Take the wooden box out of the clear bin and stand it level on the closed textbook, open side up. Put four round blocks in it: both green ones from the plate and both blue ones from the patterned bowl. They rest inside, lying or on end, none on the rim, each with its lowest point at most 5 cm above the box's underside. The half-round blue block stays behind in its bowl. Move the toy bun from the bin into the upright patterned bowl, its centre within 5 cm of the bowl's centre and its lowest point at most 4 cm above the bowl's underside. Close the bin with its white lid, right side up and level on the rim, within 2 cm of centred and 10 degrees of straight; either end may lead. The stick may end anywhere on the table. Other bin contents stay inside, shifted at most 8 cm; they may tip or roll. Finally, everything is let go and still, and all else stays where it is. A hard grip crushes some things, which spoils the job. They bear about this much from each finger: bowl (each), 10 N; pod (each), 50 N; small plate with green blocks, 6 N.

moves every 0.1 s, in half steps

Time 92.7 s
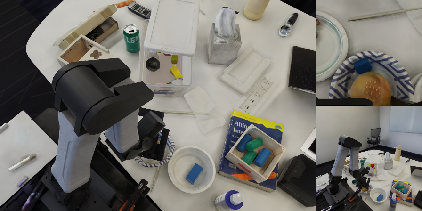C563 R495699307527589537594483470069

R506512501
R506500501
R506494501
R506492501
R506492501
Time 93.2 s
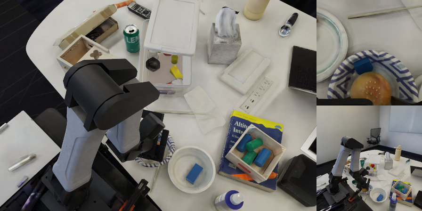C563 R495701307527589537594483471069

R506492501
R504494500
R502494498
R500494498
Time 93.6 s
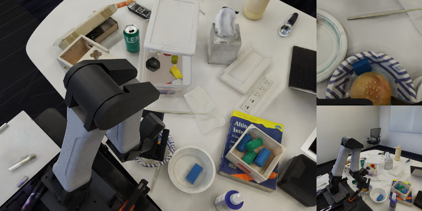C563 R496701307528588537594482472069

R500496498
R500496500
R502496502
R502496502
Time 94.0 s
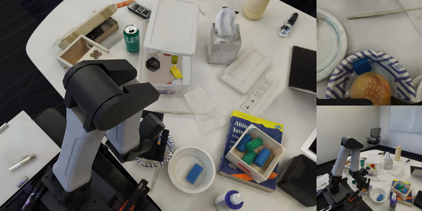C563 R496700307529588537594481472069

hold
hold
hold
hold
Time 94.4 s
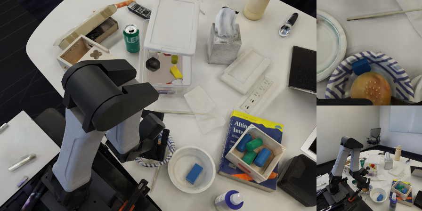C563 R496700307529588538594481472069

R498500500500502500514
R498500500500502500506
R498500500500500500505
hold
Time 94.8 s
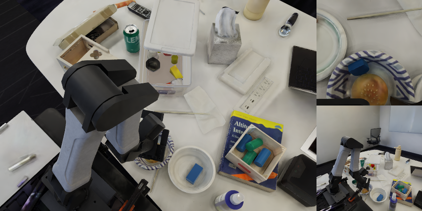C563 R496700307529588538594481472073

hold
hold
hold
R498476500
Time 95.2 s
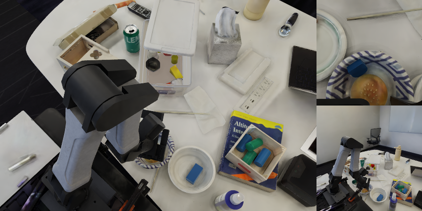C563 R496700307529588537594481472073

R498450498502500500500
R507422509510506503500
R516410520515512506500
R515396542529532528500
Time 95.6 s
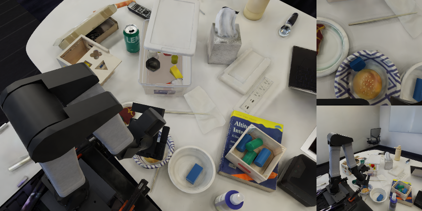C563 R495689305528589537594483470073

R520384569543550545500
R519392615554562559487
R509410648557566567487
R496436669554564573500
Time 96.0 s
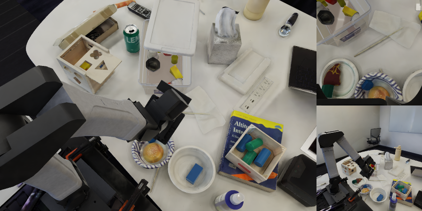C563 R500672318520585549583513445055

R488456676547562578505
R481468677543560580500
R489466678541560577500
R494466674539562577500
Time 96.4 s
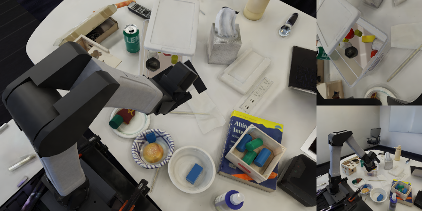C563 R501665350510573568551555433061

R496468671537562579500
R499476667533560578500
R503484663531560576500
R506506640523550565500
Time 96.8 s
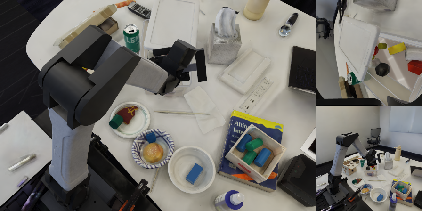C563 R502660374509561579518577438061

R511528616514540554500
R518556589506528537500
R523574575501520524500
R517576558496512516500
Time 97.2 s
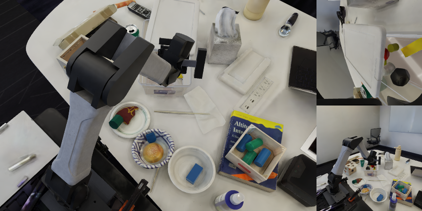C563 R504664391510556582493583444061

R513568548495508509500
R506546533497506506500
R504530521
R501522512
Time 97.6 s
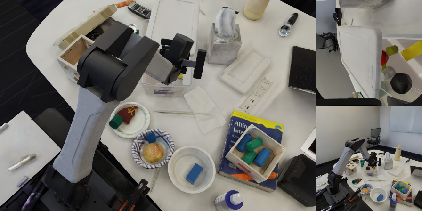C563 R506670395511557581489582444061

R501524510
R501524508
R499524508
R497522506
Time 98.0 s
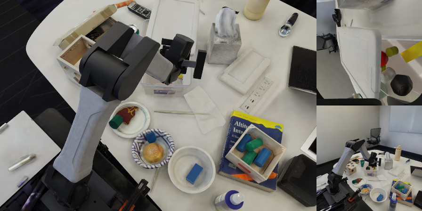C563 R506671396511557581488582444061

R498516504
R500506502
hold
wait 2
R500512502
